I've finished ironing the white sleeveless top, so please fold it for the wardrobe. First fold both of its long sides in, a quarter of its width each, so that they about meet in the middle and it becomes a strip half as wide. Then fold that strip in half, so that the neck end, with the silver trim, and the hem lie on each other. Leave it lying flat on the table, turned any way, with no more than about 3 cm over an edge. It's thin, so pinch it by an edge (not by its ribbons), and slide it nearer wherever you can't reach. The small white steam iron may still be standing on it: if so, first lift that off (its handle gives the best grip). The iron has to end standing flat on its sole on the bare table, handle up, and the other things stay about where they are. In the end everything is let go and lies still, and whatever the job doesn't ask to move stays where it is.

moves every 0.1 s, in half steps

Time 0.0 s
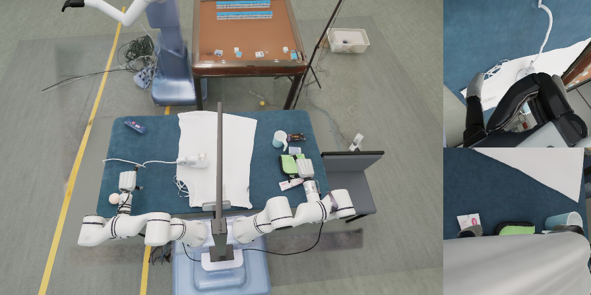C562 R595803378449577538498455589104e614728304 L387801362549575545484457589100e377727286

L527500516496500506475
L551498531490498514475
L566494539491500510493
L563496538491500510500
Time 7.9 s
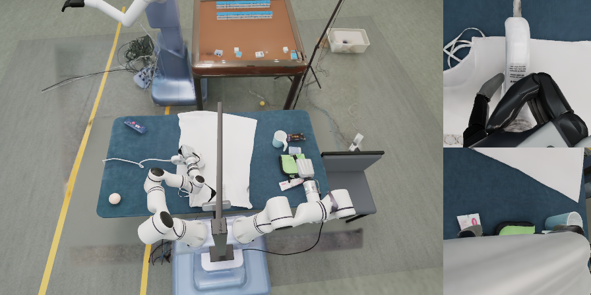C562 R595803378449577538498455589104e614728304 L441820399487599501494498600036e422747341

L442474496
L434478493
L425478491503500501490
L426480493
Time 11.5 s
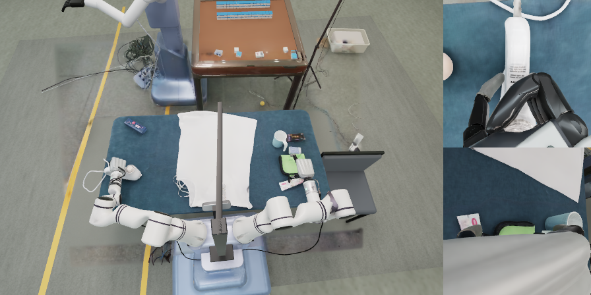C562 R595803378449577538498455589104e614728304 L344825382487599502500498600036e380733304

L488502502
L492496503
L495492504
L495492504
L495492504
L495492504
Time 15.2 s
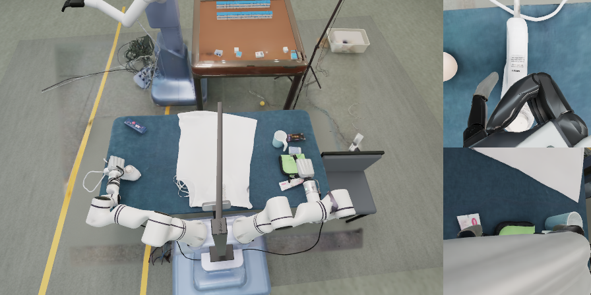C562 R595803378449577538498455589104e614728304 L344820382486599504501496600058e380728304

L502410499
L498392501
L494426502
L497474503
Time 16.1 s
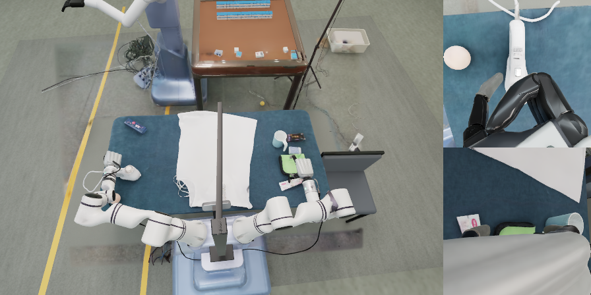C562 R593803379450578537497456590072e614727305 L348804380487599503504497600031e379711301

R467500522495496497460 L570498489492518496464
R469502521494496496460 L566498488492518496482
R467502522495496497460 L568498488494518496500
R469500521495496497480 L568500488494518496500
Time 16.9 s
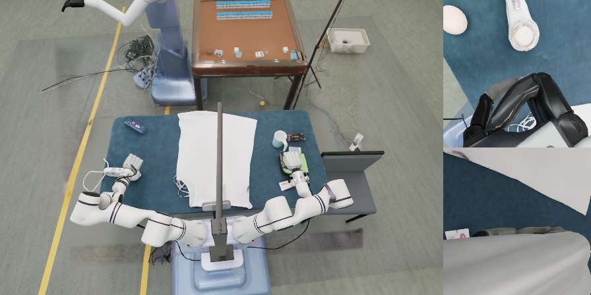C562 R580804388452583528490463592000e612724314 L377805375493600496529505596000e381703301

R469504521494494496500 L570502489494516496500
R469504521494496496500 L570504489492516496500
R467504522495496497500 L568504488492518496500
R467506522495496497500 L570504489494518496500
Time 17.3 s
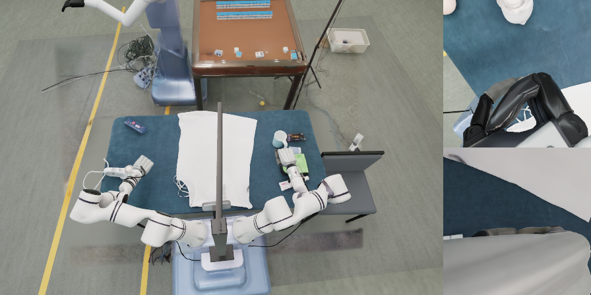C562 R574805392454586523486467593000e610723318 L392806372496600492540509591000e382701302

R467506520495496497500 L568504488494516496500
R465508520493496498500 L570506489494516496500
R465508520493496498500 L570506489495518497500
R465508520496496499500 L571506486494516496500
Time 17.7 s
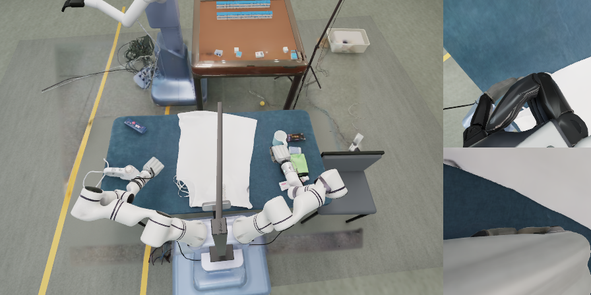C562 R568807396455588518482472594000e608723324 L406807370497599488551511585000e383701305

R465508520496496499500 L571508486494516494500
R467510520495496497500 L572510488492516494500
R467508522495496497500 L572510488492518496500
R467510520495496497500 L572508488494518496500
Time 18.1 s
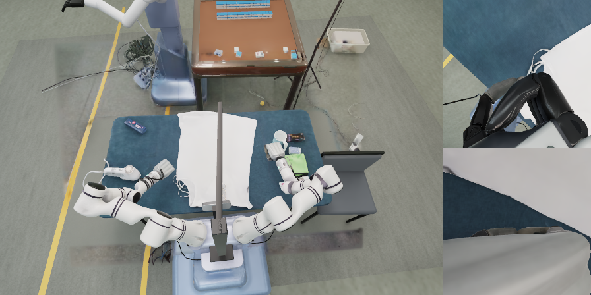C562 R562809400456589514480475595000e606724328 L418809368499599484560514579000e384702308

R467510522494496496500 L571510486494516496500
R467510520494496496500 L571510486494516494500
R467510522495494497500 L573510486494518494500
R467512520493494498500 L572510488494518496500
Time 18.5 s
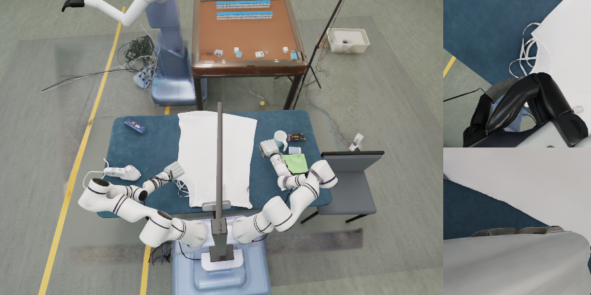C562 R555811405459591509475480595000e601724334 L434811365500598479570515570000e385705314

R469512521495496497500 L574510488492518494500
R467512520495496497500 L574512488492518494500
R467514520494496496500 L572512488494518496500
R467512522494496496500 L572512488494518496500
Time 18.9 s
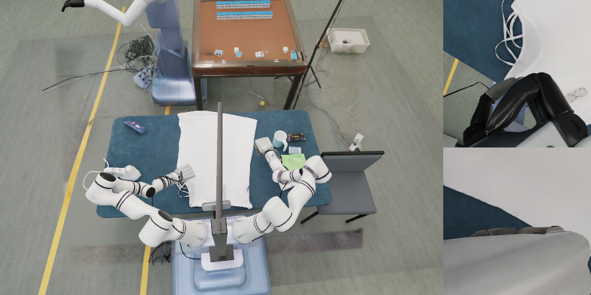C562 R549814409461592504472484595000e596724339 L449813362500597474579516559000e389708321

R467514520495496497500 L571514486494518494500
R467516520495494497500 L570514489494520494500
R467516520492494496500 L570514489492520496500
R469516521492496496500 L571516491494520496500
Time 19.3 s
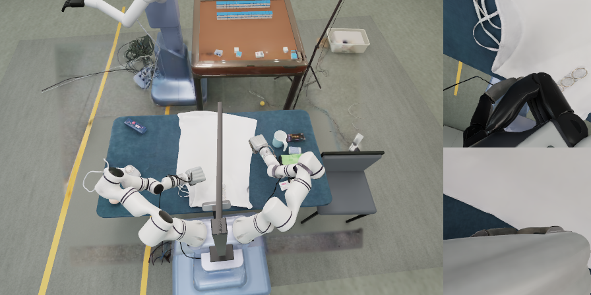C562 R542816413463593499469489594000e591725344 L463816359500595469587515547000e393713328

R468516519494496496500 L573516490494520494500
R470518517494494496500 L570516489494520494500
R468520517492494496500 L568518490494518496500
R468522519492494496500 L568520490495516497500
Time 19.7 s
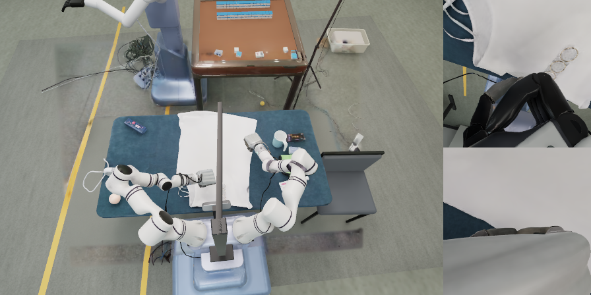C562 R536820417466594493465494594000e584725349 L477820357499593464593514535000e399720334

R468520519492494496500 L570518489495514497500
R470522518492494494500 L570520489499508498500
R470524518492494494500 L570524487
R468526517492494494500 L571522485
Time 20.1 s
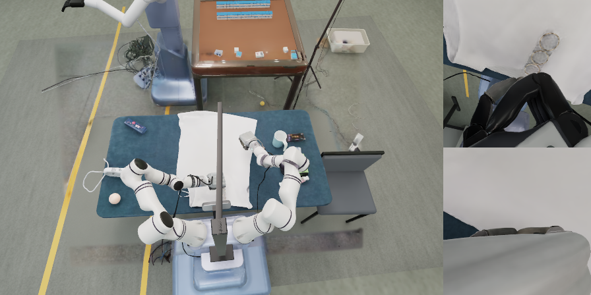C562 R530824422470594487461501592000e577727353 L491824354498593464594514531000e411724342

R470530517491492492500 L570524487
R470532517489492493500 L568528488
R475530513490492495500 L559528488
R482518508494494496500 L540518493
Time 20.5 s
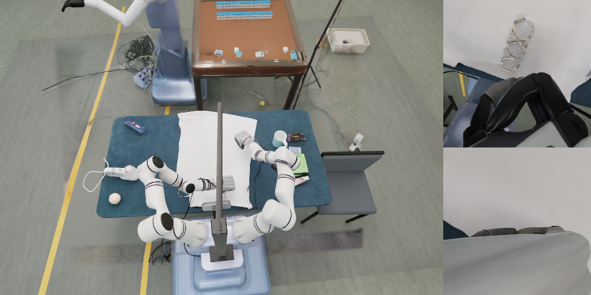C562 R525830425475595479457508590000e569730355 L503829352498593463594514530000e425729347

R487520506495496497500 L528522497
R489526506 L523526499
R491526503495498497500 L522524497
R490522501 L518520498
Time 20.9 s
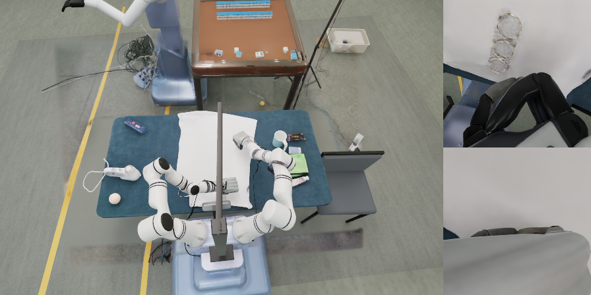C562 R523834426477594476456511589000e565734355 L507834351498593463594514530000e430733348

R491516503497498499500 L515516499
R494514500 L511512501
R494512502497498499500 L509510501
R496512501 L509510501
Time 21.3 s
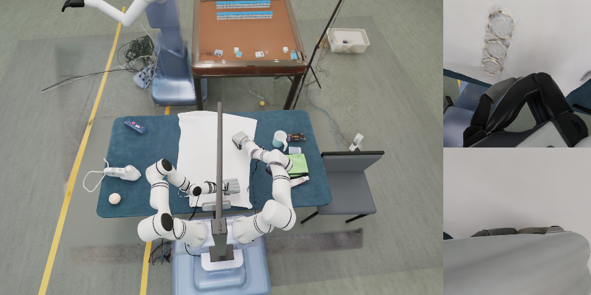C562 R522837427478594475455513588000e563737355 L509836350498593463594514530000e432735348

R494510502 L511510501
R494510502498498501500 L509510501
R498508501 L507506502
R499504498 L503502503
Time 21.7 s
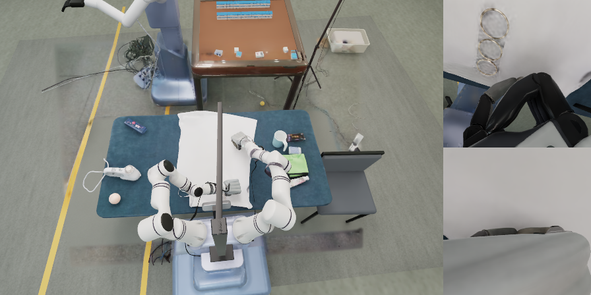C562 R521838427479594474454514588000e562739355 L511838350498593463594514530000e433737347

L501500504
L502500506
L501500504
hold
hold
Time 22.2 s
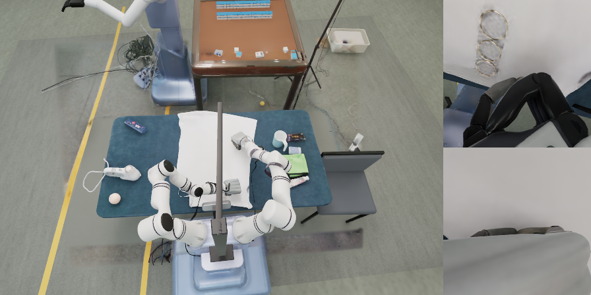C562 R521839427479594474454514587000e562739355 L511838350498593463594514530000e433738347

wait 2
R500506500 L498504501
R497510499 L498510501
R497510499 L497512499
R498510501 L497514497
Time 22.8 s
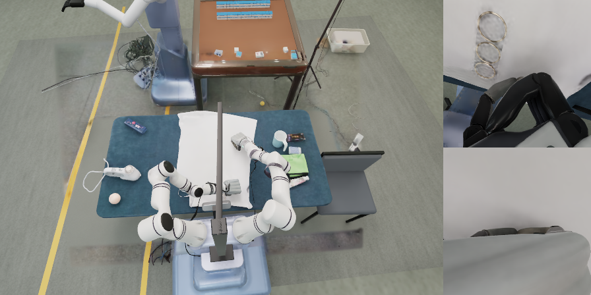C562 R521840427478594474454514588000e562741354 L511840350498593464594513530000e433739347

R500510500 L497514499
R499510498 L497514499
R500512500 L497514499
R501512502 L497514499
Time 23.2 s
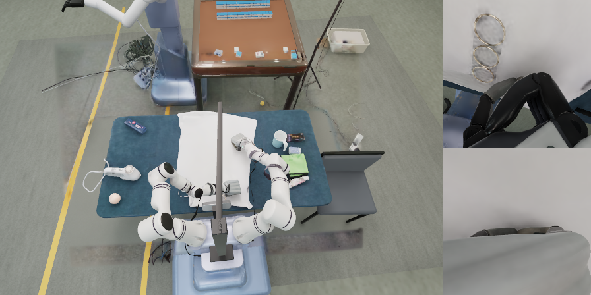C562 R521843427478594474454514588000e562744353 L511842350498593464594513530000e433741346

R500512500e490510497 L497514499
R500512500 L497514499
R500500500500500500500 L500500500
R500500500500500500500 L500500500500500500500
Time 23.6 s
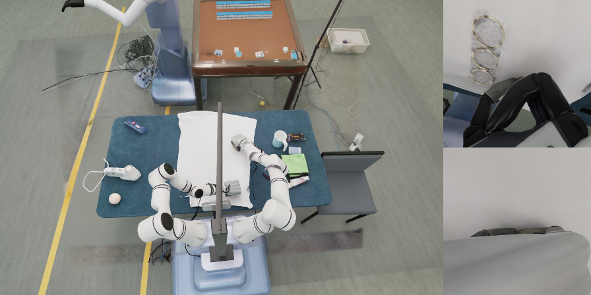C562 R521844427476594474455513588000e561745353 L511843351499593464594513531000e433743346

hold
hold
hold
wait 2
R500502500501498496500 L499502498497500503500
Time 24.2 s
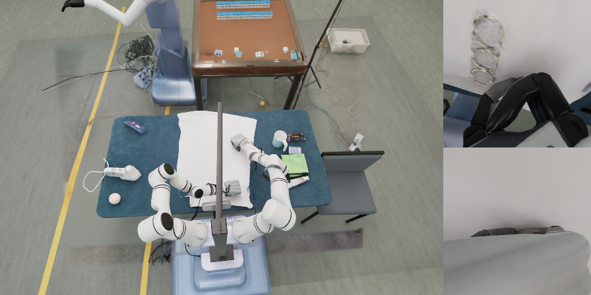C562 R521844427478594474454514588000e561745353 L511843351499593464594513530000e433743346

R499502498 L497502499
L493502498
R496502493 L479502494
R492502488 L465504491
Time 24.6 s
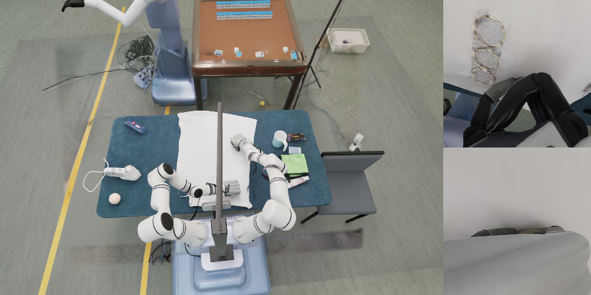C562 R520844427479594475454513588000e559744353 L509843351499593464594513530000e431742345

R487502479 L443504488
R483504474498496501500 L428504486501498502500
R487504479 L442506492
R486504477 L441506495501496504500
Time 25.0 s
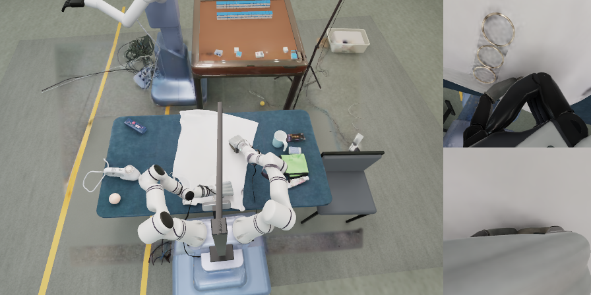C562 R517844424479594475453513587000e558742354 L499843348499594465594512531000e421742343

R482504472 L426504493
R481506468497496499500 L416504495501496504500
R489506479 L447504499
R488506477 L447504499501492504500
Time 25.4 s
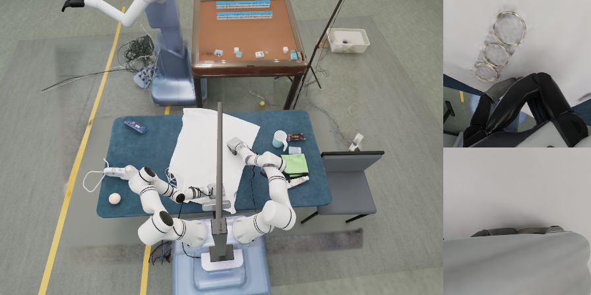C562 R514844420480595475452513587000e557739355 L487843347499594466593513533000e412741339

R485506467498496501500 L432504498501490504500
R482506464 L422504499501488504500
R483506463496496499500 L420504502501488504500
R480506460496496499500 L417504503501488504500
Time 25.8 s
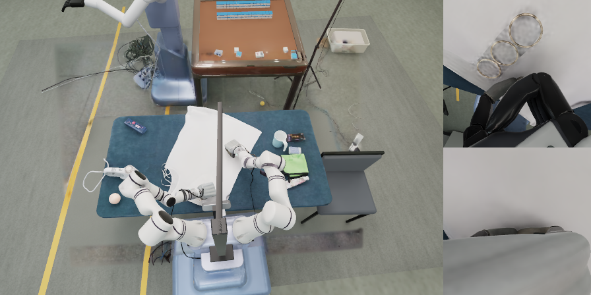C562 R511843415480595474450513586000e555737356 L474843347501595467591513540000e403739334

R483506463 L425504504501488504500
R483506461497496499500 L425504509503488503500
R481508458 L421504510504486505500
R485506461496496501500 L428506512504488505500
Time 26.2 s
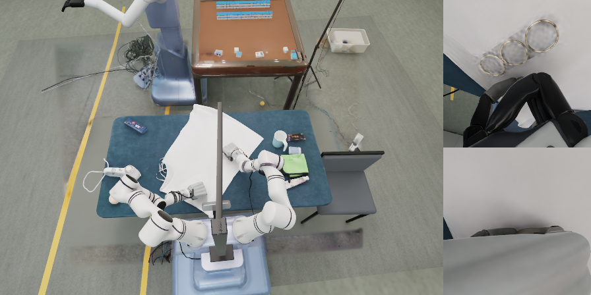C562 R508843409481595474448513585000e553736356 L461843348503595469587512548000e396737329

R484506459496496501500 L429504514501488504500
R483506455496496499500 L422504518502488506500
R485506461 L434504516503490508500
R484506459496496499500 L434504518504488507500
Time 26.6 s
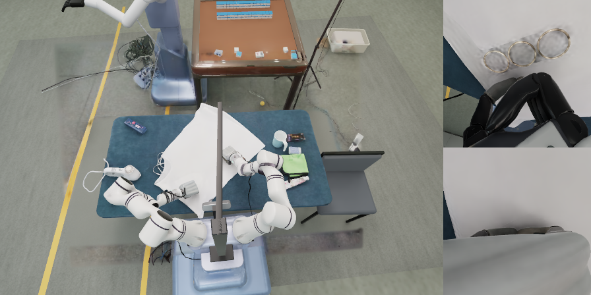C562 R505843403482595473447513584000e552735357 L449843350504596471583513554000e392734326

R482506453498496501500 L425504523504486505500
R485508463 L439502521502488506500
R485506461496496499500 L440502522502488506500
R483506451496494499500 L433502527502486506500
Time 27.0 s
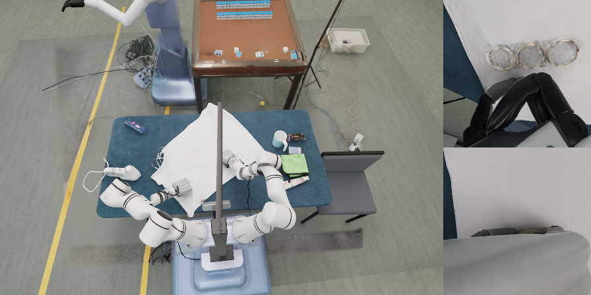C562 R502843397482595473445513582000e551735357 L439843354506596472578513561000e390733323

R481506443496494499500 L426502536504484507500
R481506445497494499500 L431502538504482507500
R484506446 L438502540504482507500
R485506448496496499500 L444502540502482506500
